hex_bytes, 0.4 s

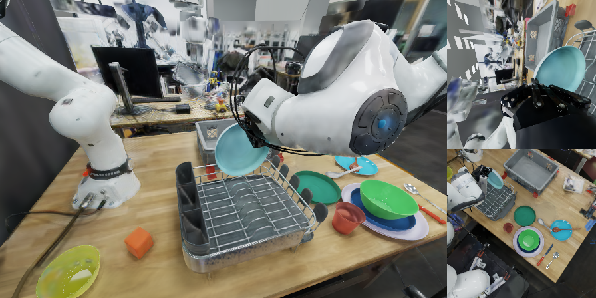R 63 209 468, -29 39 87, 13 92 -37, 3. Camera 528, 1 54 84, 100 -2 0

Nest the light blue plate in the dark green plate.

8027F87FE800800800FF6
